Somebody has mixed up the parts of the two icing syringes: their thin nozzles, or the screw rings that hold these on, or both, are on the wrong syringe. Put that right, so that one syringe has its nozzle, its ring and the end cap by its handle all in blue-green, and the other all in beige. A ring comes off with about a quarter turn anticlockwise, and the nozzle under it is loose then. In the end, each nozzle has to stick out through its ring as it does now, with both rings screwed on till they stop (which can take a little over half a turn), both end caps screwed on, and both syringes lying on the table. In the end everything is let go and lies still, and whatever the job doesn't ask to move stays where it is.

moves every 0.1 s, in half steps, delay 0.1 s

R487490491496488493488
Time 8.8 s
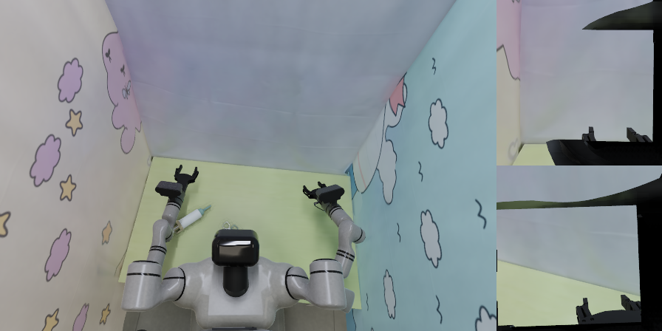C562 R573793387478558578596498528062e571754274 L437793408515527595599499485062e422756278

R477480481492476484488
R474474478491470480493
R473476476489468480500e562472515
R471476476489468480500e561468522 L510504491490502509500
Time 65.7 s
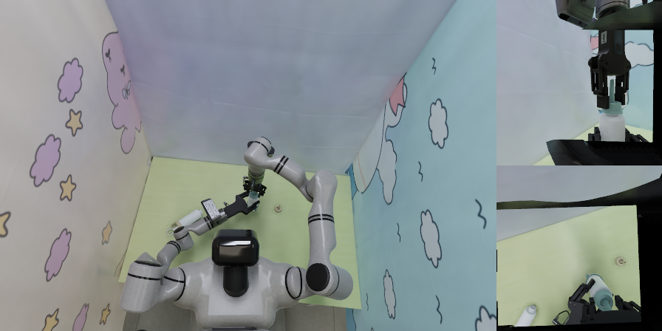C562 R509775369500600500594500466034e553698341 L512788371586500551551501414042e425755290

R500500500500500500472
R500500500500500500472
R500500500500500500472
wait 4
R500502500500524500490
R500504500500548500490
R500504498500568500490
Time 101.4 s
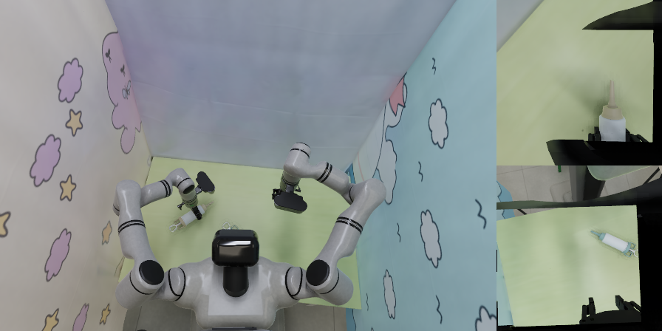C562 R535759354500600500403500524042e581689333 L446818361500600500560500420041e411707333

L490520494e500530492
L491522490497498503490
L494518493
L495514495
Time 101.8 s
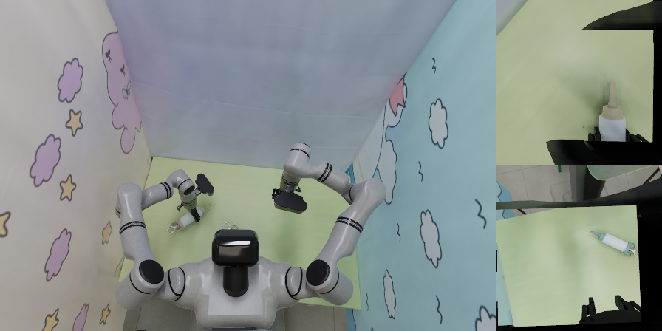C562 R535759354500600500403500524042e581689333 L444821360498600498560500420041e411711332

L495514495
L495514497499500502490
L495512495
Re501490498 L499508496
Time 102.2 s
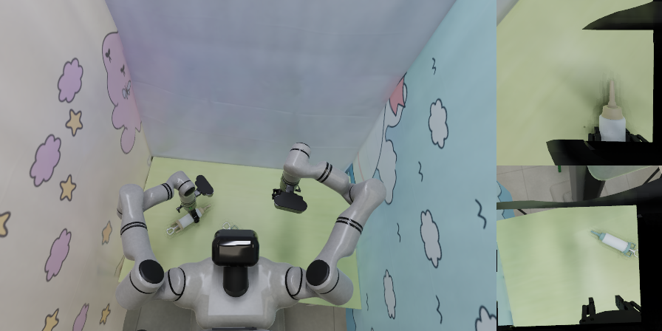C562 R535759354500600500403500524042e581689333 L443824360497600497560500420041e412712332

Re501490498 L498506499e499514494
L500504498e499512494
L497502495
hold
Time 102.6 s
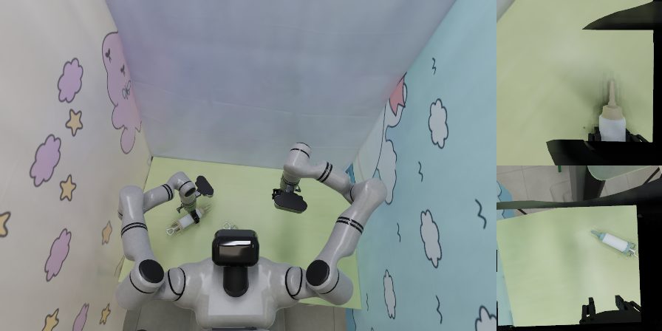C562 R535759354500600500403500524042e582688332 L443824360497600497560500420041e412714331

hold
L498500499498498500521
L498500500500500500521
L502500500500500500519
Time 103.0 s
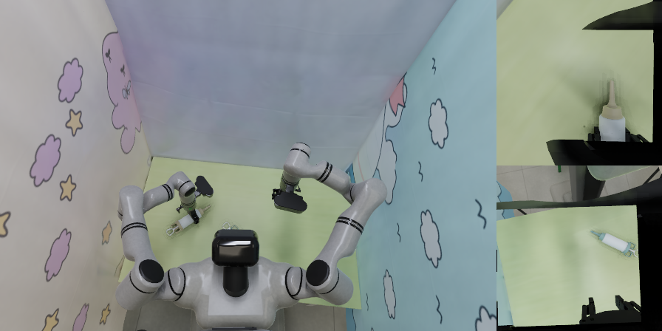C562 R535759354500600500403500524042e582688332 L442824359496600497560500420050e412714331

L502500500500500500505
L498500500
hold
hold
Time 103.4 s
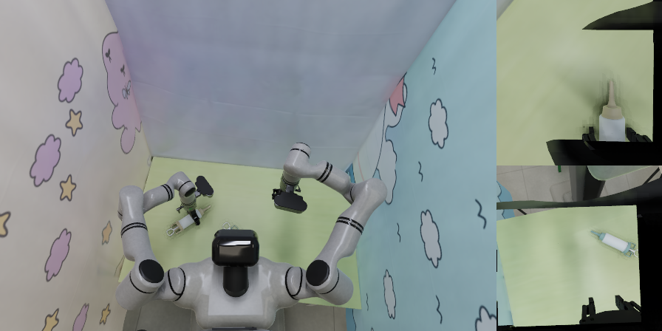C562 R535759354500600500403500524042e582688332 L442824359496600497560500420061e412713331

L502474500
L502448501
L500424508
L498414507
L498410509
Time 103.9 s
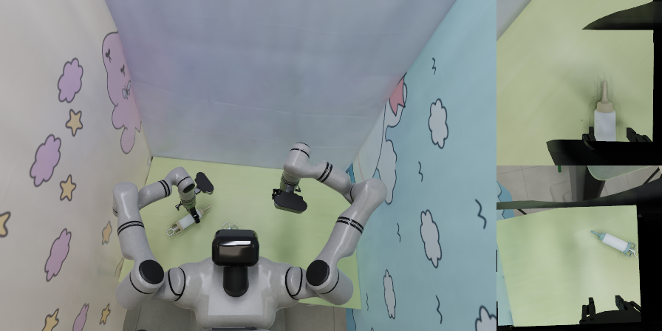C562 R535759354500600500403500524042e582688332 L443813359497600496560499420061e409707332

L498410509
L498446507
L497482505e495498497
Le498510499
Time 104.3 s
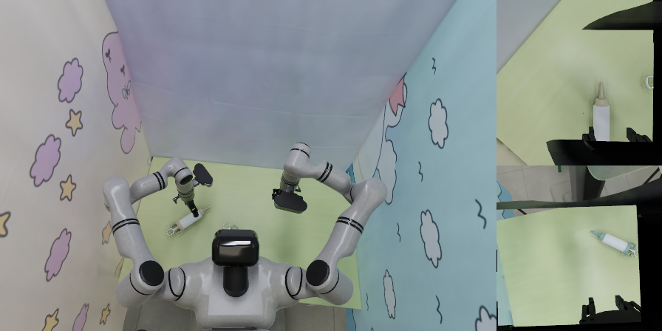C562 R535759354500600500403500524042e582688332 L443799360497600497560500420061e407698332

L499502496
hold
hold
hold
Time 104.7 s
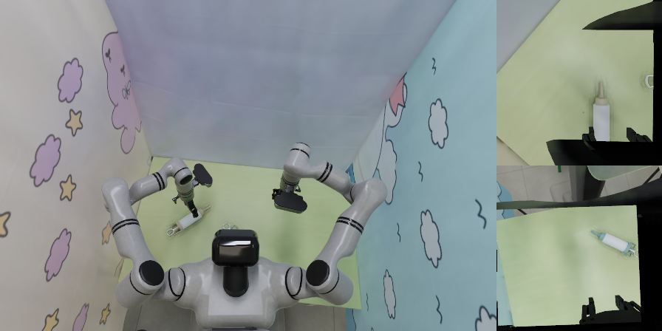C562 R535759354500600500403500524042e582688332 L443799360496600497560500420061e407699332

hold
hold
hold
hold
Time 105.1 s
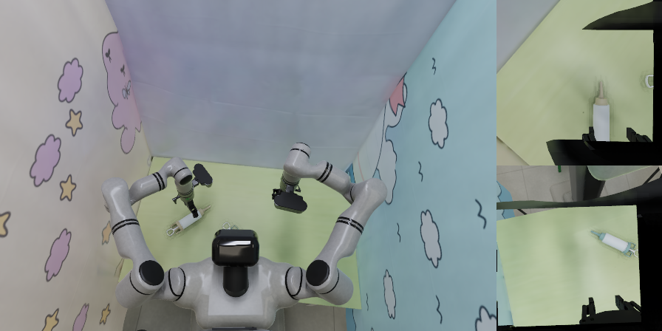C562 R535759354500600500403500524042e582688332 L443799360496600497560500420061e407699332

hold
hold
hold
hold
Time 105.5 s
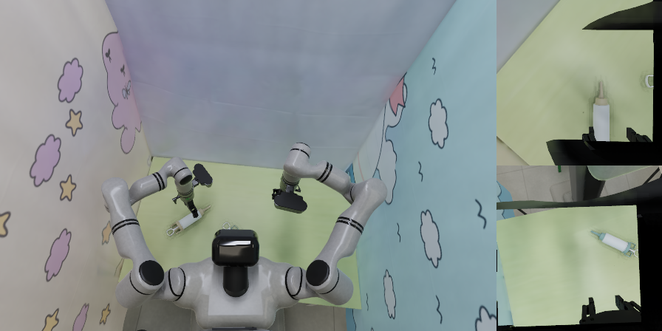C562 R535759354500600500403500524042e582688332 L443799360496600497560500420061e407699332

hold
hold
hold
hold
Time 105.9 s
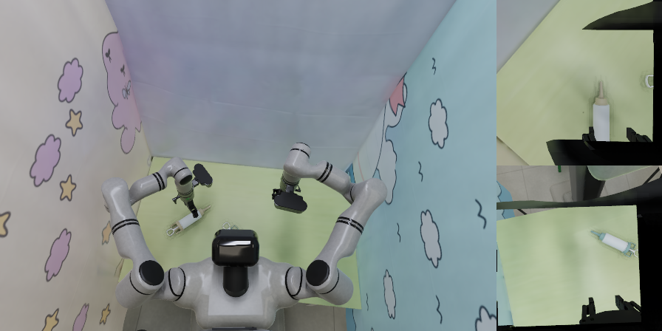C562 R535759354500600500403500524042e582688332 L443799360496600497560500420061e407699332

done
